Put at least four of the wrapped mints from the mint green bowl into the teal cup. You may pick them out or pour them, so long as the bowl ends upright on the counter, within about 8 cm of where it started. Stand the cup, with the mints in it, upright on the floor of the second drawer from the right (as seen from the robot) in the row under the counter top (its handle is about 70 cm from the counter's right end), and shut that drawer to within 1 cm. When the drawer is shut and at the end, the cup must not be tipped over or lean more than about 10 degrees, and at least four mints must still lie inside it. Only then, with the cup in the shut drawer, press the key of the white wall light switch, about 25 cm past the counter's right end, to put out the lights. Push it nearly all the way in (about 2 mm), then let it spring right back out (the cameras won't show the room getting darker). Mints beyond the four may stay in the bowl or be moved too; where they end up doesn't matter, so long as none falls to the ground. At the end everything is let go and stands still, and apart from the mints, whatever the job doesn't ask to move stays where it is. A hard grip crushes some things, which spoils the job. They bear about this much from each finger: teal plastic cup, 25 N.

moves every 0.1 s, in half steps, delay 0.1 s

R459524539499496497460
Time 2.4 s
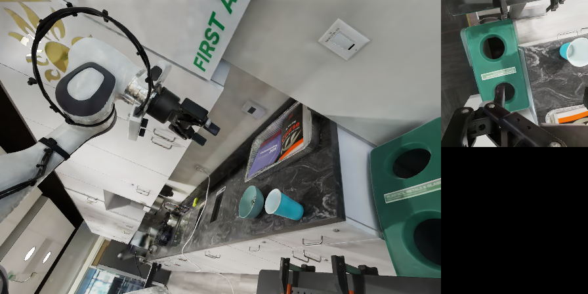C512 R451520374485599493428494569088e374446296

R417550575499494493460
R380572612499492491460
R358584628498492488461
R353586628500492489470
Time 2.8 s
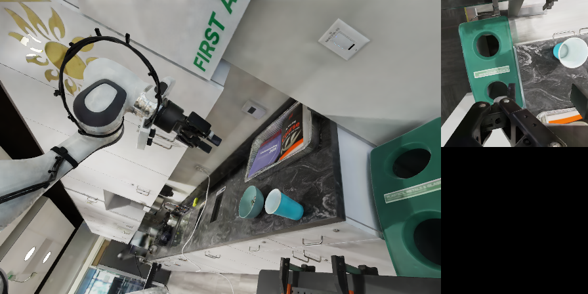C512 R440527384488599492425496566061e373446297

R358586626500494489480
R366586625500494489490
R369586627499494491500
R368588628499494491500
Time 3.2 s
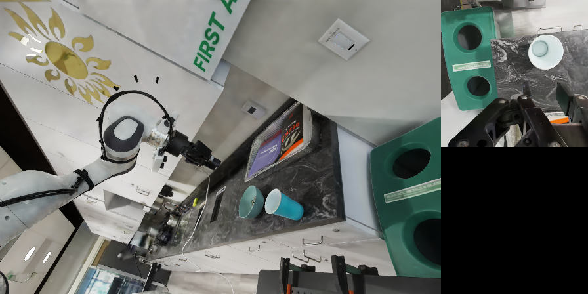C512 R418539403496600491421502561036e373445302

R367588632499494493500
R368588635497494492500
R370586640498494490500
R374584646497494488500
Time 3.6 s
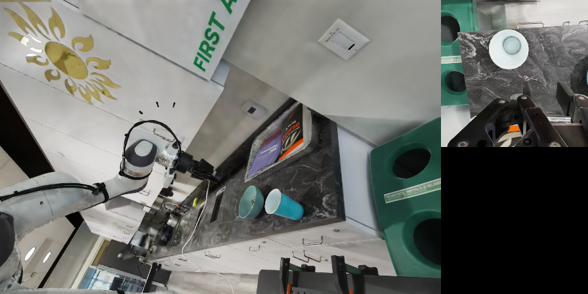C512 R397552420501600492418506557036e375446314

R375586649497492488500
R373588652496492489500
R373590654496494489500
R372592656498494490500
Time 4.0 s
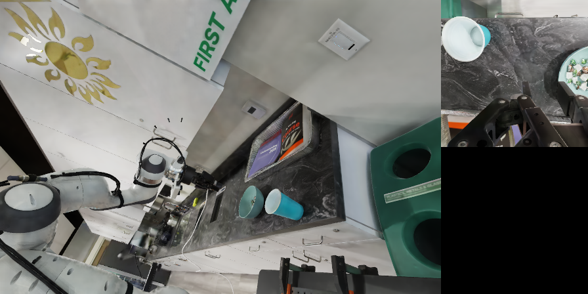C512 R377564438508599491416511552036e378450334

R368592659498494490500
R369596657496494489500
R369600653495494487500
R382608638495496487500
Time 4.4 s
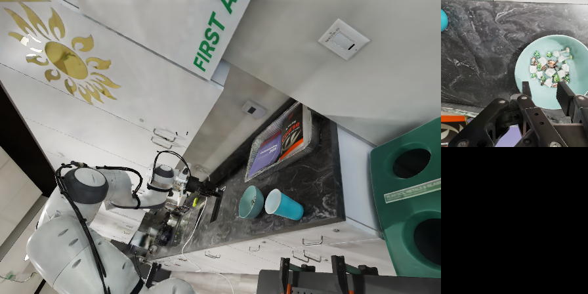C512 R356576457512599492413515548036e377462356

R393616626495498487500
R411626605496500489500
R424630591497502492500
R456594566496502494500
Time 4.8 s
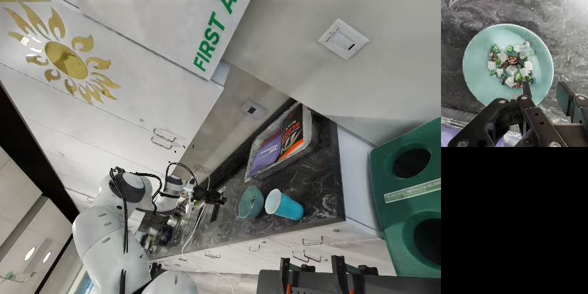C512 R339593472516598491412518544036e370480374

R482554547498504495500
R501516533499504493500
R508494523501504494500
R508486517501502494500
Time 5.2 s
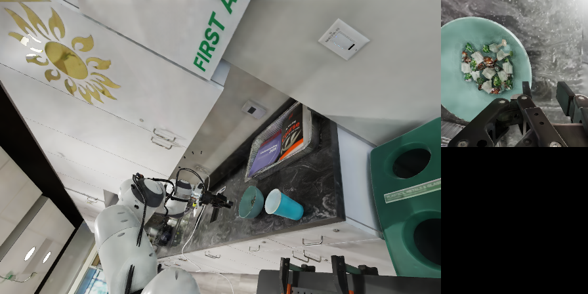C512 R334604477516598490412518545036e366492380

R506490511499502493500
R503496508498502495500
R500502504
R498506504
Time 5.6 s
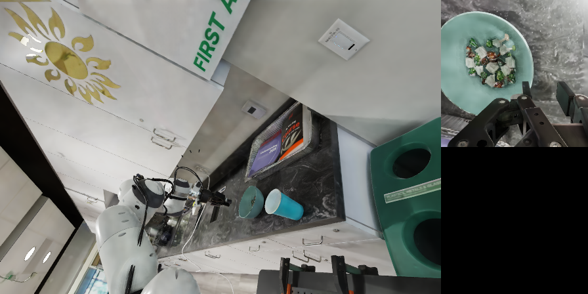C512 R335601479518598490413520545036e365493381

R501506503
R502504501
hold
hold
